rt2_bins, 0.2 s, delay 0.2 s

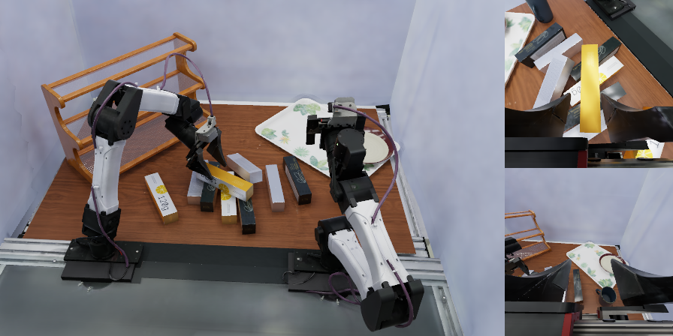R 216 -279 325, 98 8 19, 6 -100 7, 86. L 270 27 96, -41 -78 -47, -87 49 -7, 62. Camera -719 -123 1005, 74 3 -67, 5 -100 1

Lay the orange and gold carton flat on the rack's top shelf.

0 128 128 128 128 128 128 0 127 128 127 129 128 128 75
